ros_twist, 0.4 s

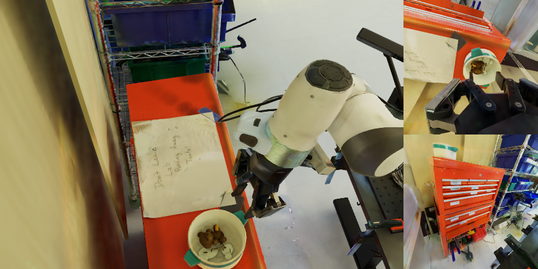R 746 217 468, 32 9 -94, -29 96 -1, 50. Camera 877 632 1296, -7 -58 -81, -99 11 0

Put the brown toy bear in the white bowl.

finished: true
